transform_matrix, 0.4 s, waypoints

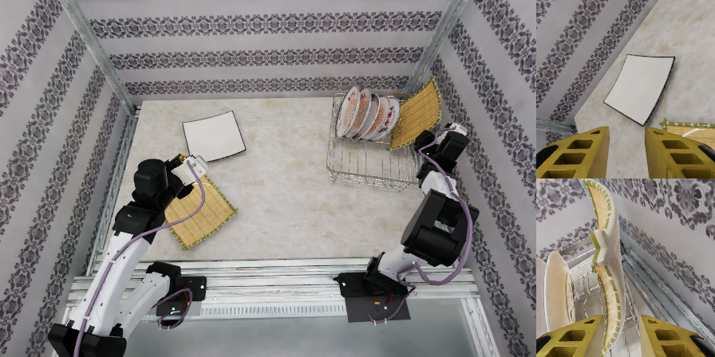R 416 -517 180, 88 -29 -38, -43 -83 -36, 23. L 289 229 257, 87 -23 -43, -48 -59 -65, 23. Camera -160 5 952, 49 0 -87, -2 -100 -1
right matrix: 0.216 -0.430 0.877 0.416 -0.478 -0.830 -0.289 -0.517 0.852 -0.357 -0.384 0.180; gripper: 0.023
left matrix: 0.108 -0.475 0.873 0.289 -0.772 -0.594 -0.227 0.229 0.627 -0.649 -0.431 0.257; gripper: 0.023

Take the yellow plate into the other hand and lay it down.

right matrix: 0.198 -0.422 0.885 0.440 -0.467 -0.834 -0.293 -0.519 0.862 -0.355 -0.362 0.166
left matrix: 0.108 -0.474 0.874 0.289 -0.771 -0.595 -0.227 0.229 0.628 -0.649 -0.429 0.257
